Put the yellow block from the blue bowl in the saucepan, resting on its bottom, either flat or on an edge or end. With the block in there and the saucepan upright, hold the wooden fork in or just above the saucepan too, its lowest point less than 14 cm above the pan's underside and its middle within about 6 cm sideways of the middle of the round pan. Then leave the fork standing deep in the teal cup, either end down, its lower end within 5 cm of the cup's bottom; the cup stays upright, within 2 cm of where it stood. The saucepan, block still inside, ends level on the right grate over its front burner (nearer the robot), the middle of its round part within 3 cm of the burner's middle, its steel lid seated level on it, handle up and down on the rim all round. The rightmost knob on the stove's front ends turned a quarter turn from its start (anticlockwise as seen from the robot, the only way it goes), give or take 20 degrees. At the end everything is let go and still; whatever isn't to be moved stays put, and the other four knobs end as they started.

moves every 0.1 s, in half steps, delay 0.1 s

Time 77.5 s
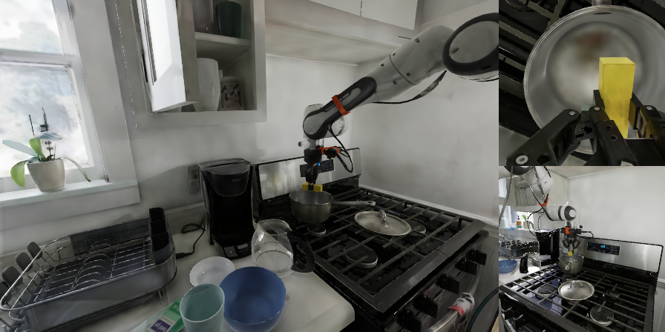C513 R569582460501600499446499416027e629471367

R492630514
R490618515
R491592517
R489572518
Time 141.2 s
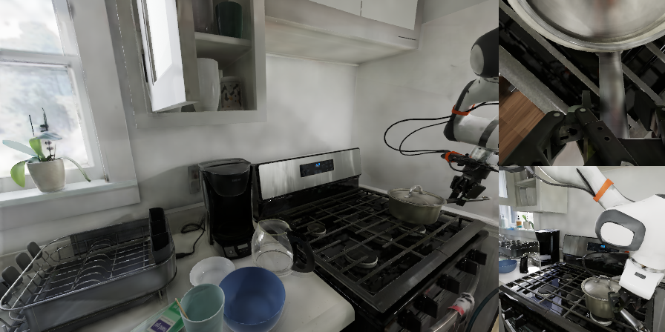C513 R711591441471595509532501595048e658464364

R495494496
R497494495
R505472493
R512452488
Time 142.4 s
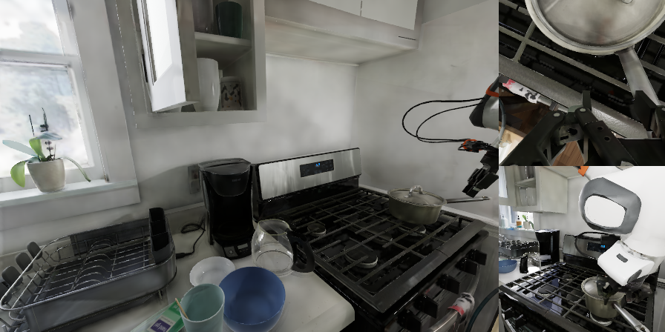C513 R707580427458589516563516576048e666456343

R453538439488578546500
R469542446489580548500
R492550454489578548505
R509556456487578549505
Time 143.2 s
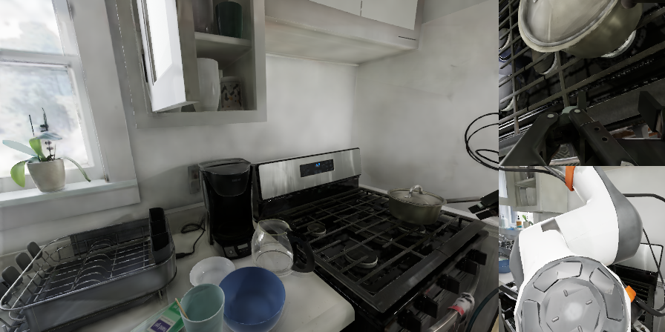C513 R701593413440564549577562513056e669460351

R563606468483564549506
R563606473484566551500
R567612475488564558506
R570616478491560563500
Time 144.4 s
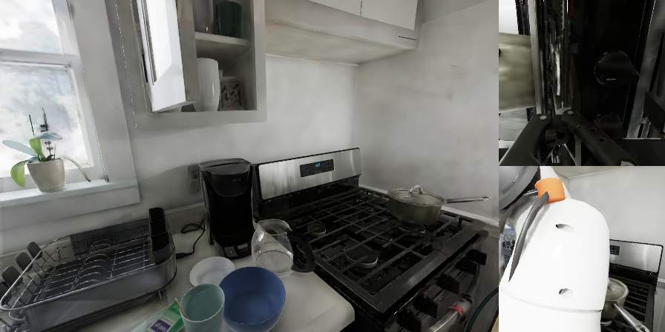C513 R722632405445518581512598487065e712513377

R513522506506500510500
R510512506502502508500
R508508502501504506500
R507510500501504506500
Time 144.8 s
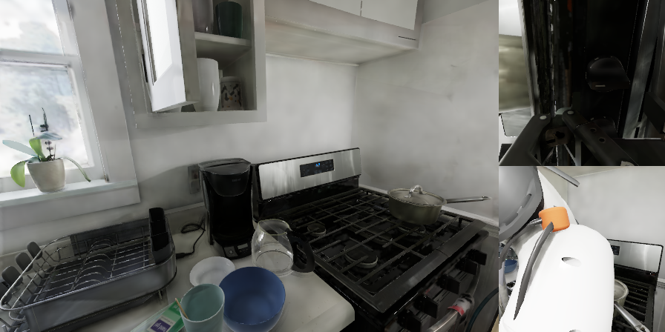C513 R723634406443516581510599488065e714518376

R506510499503504505500
R505510497
R503508498
R502504499
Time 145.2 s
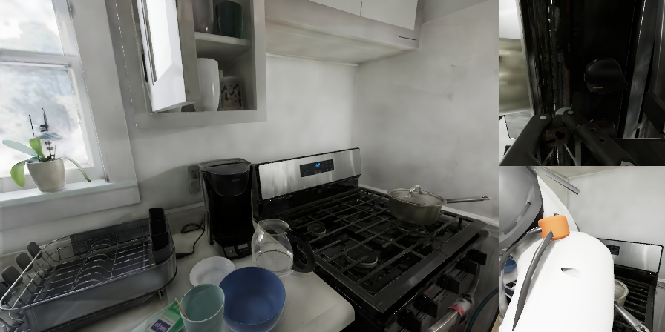C513 R723635406444513582507599489065e715520376

hold
R499496503
R499496503
R499496503
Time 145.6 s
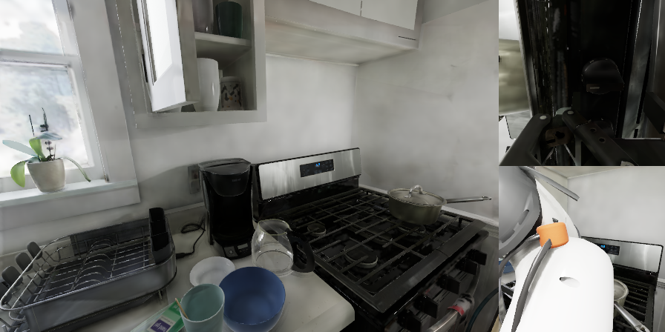C513 R724636406444513582507599489065e715521376

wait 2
R488498519
R477500536
R468502549
R463504552
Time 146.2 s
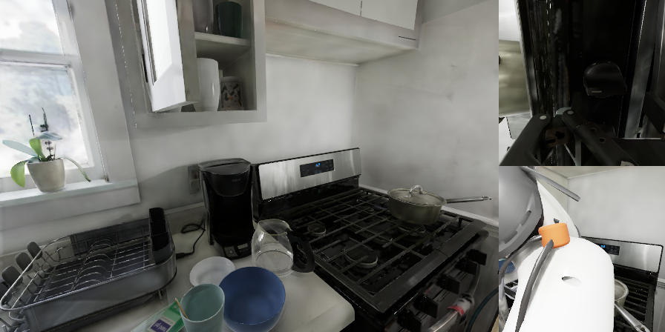C513 R722635409444511582506599491065e714521377

R463506547495500499500
R466508541494500497500
R477504525494502497500
R488502512494502497500
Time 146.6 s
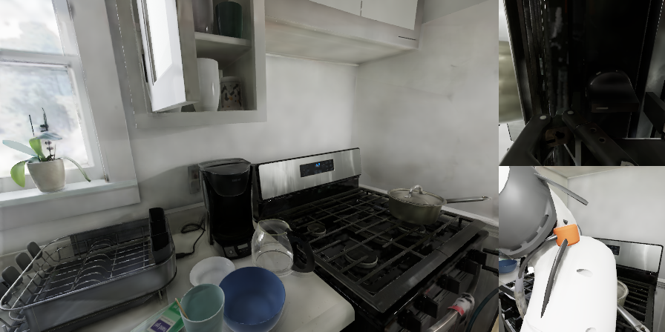C513 R717636416443511581506599491065e712521379

R497500502494504497500
R501500497494504497500
R501500497496504498500
hold
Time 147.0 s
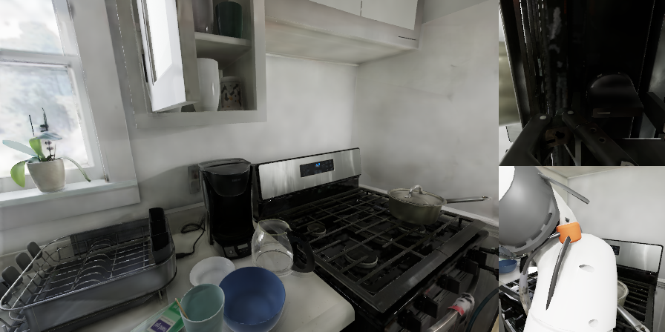C513 R717636417443512581507599490065e711520380

hold
hold
R498500501499500498460
R498500501499500498460
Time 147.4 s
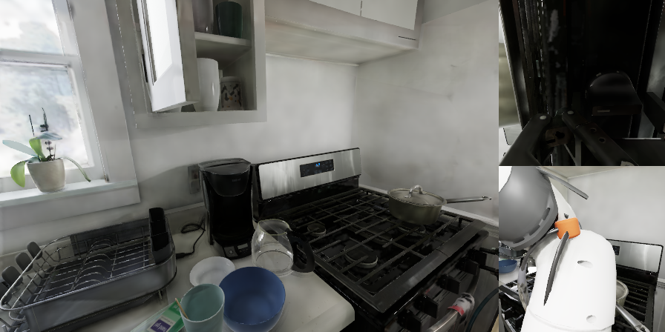C513 R717636417444513582507599489063e711519380

R498502501500500500460
R500502500500500500460
R498500501500498500460
R498500501500498500460
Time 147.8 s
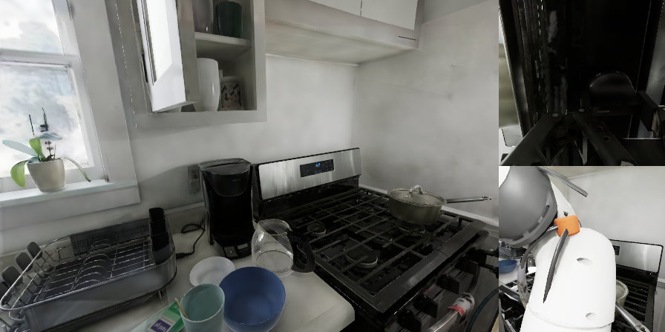C513 R717636417444514582508599488050e710518380

R498500501500498500460
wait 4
R498500501511496487490
R498500501521494472490
R498500501538490446490
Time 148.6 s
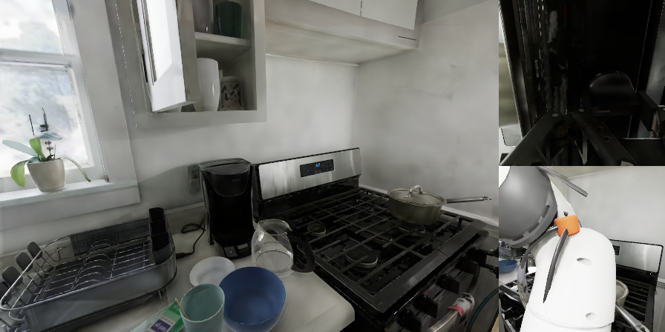C513 R717636417444514582512599491050e710518380

R498500501550486427490
R498500501561484414490
R498500501566482406490
R498500501569482400490
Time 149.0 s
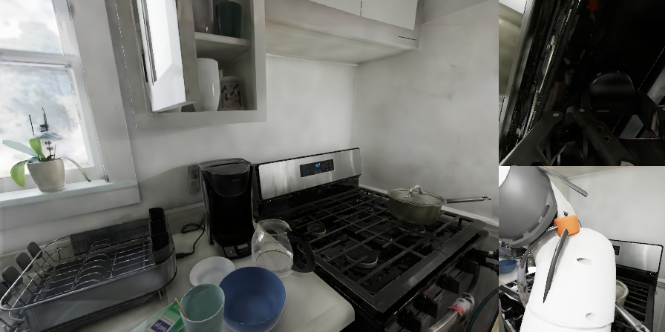C513 R717637416444514582547586517049e710518380

R498500501572482398490
R498498504568482402490
R498498504566484406490
R498498504558484420490
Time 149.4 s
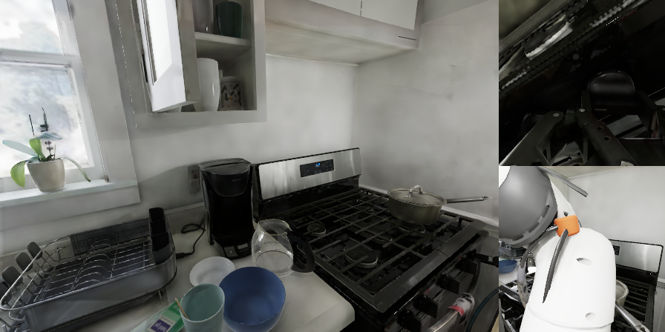C513 R717637416445514582578544545049e710518380

R498498504551486429490
R498498504541488444490
R498498504534488455490
R496498505522490471490
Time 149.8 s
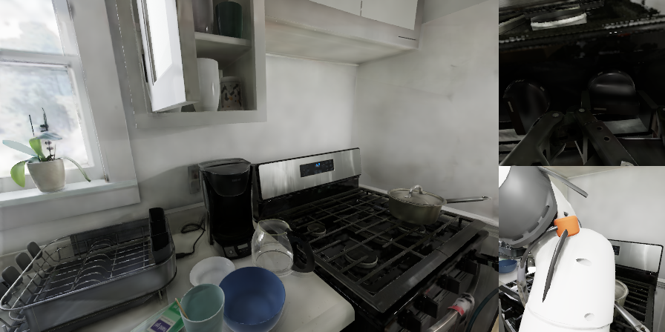C513 R717637416445514583584508554049e710518380

R496498505515492482490
R496498505508494491490
R496498505506494494490
R496498505506494494490
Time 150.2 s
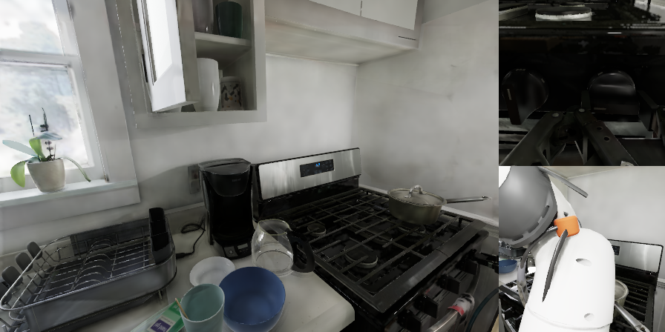C513 R717637416445514583584501555049e710518380

R496498505504494495490
R496498505505494497490
R496498505503496498490
R496498505503496498490
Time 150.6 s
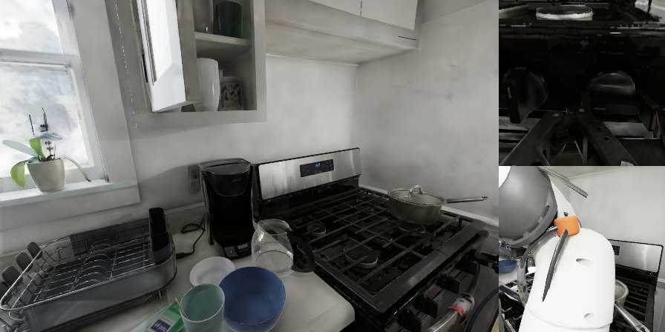C513 R717637416445514583583500555049e710518380

R496498505503496498517
R496498505503496498517
R496498505503496498517
R497500502502496499512
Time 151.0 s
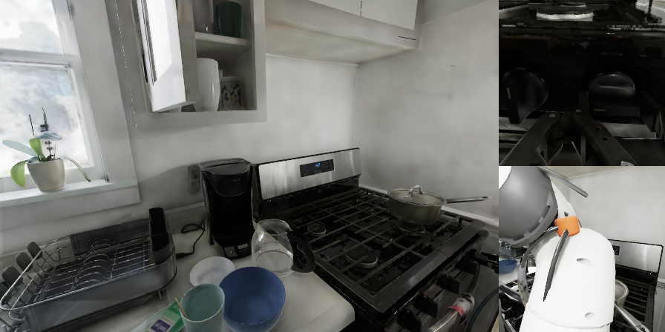C513 R716636417444514582583499556062e710518380

R501502495
R506504487
R508504486
R505504488
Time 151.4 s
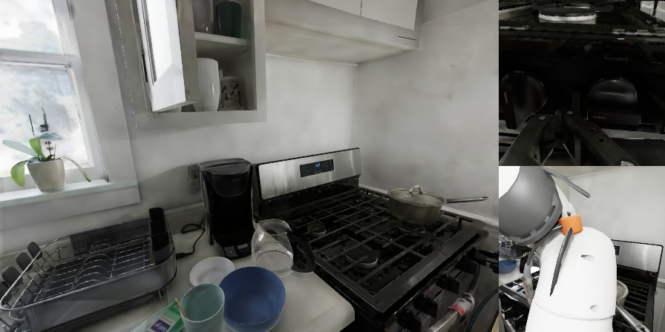C513 R716636418443514581582498557066e709518381

R502504492
R500504496
hold
hold
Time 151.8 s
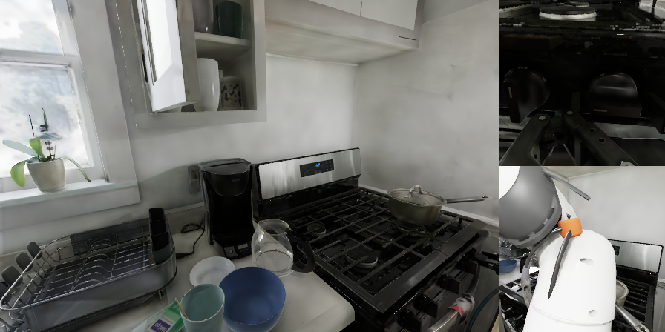C513 R716637416444514582582499557066e709519381

R508496491
R517494478
R527492463
R535490449
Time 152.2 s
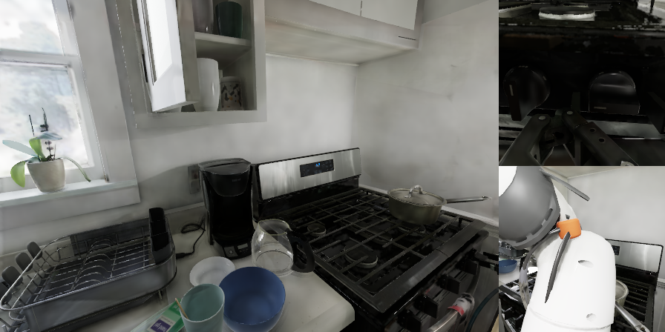C513 R718636415445514582583498556066e711519380

R535490449
R531492454
R518496471
R505500485
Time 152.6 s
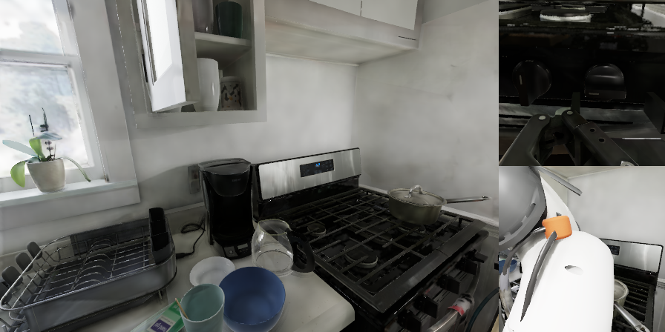C513 R724634408446513583584498555066e714520377

R497502495
R493502500
R495502499
R496502500
